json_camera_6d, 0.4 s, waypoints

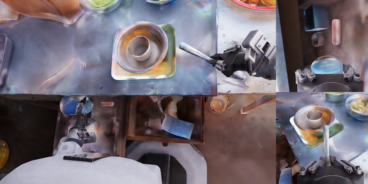R 234 -105 698, -34 -18 92, 56 -83 5, 13. L -251 60 1074, 7 -63 78, 17 78 61, 80. Camera 1059, -25 -22 -94
{"right": {"position": [0.234, -0.105, 0.698], "rotation": [-0.755, -0.536, -0.378, 0.562, -0.826, 0.047], "gripper": 0.013}, "left": {"position": [-0.251, 0.060, 1.074], "rotation": [0.983, -0.089, -0.158, 0.168, 0.775, 0.609], "gripper": 0.080}}

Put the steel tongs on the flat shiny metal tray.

{"right": {"position": [0.234, -0.105, 0.698], "rotation": [-0.756, -0.533, -0.379, 0.560, -0.827, 0.047], "gripper": 0.000}, "left": {"position": [-0.249, 0.059, 1.077], "rotation": [0.984, -0.090, -0.157, 0.168, 0.775, 0.609], "gripper": 0.039}}
